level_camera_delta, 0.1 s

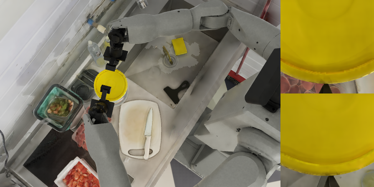R -124 1116 383, -13 91 -40, -97 -4 23, 0. L -165 1119 197, 6 91 42, 97 5 -24, 0. Camera 1499, 0 98 21, 100 0 0

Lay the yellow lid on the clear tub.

R502487509500501497500 L495480493499499498500
